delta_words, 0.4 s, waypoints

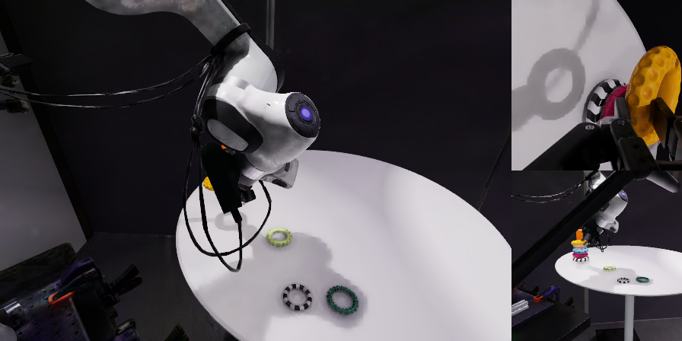R -74 350 566, -42 70 58, -40 -72 57, 24. Camera 501, 0 48 88, 100 1 0

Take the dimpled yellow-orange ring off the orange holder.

R left 2 down 97 near 14 tipnear 1 ccw 1 tipright 1 close 24
